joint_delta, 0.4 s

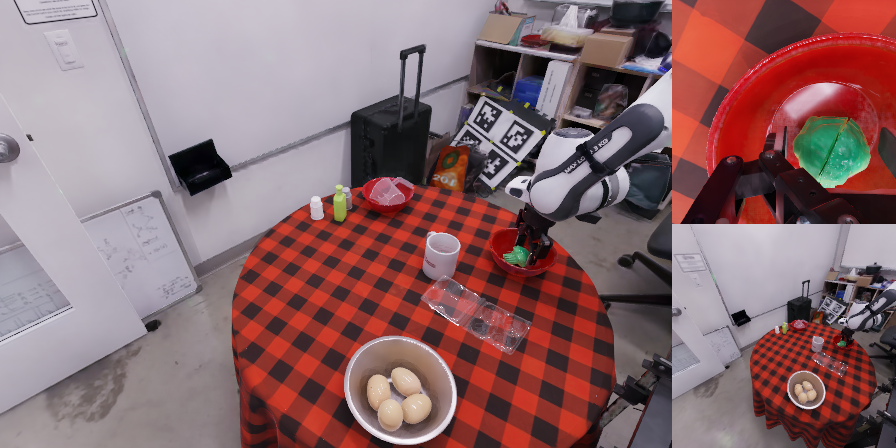R joints -40 49 5 -108 -13 157 -71, 510 -327 35, 0 0 -100, -73 69 0, 69. Camera 313 486 719, 59 -50 -63, -67 -74 -4

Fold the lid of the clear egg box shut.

R501384511417514466517499
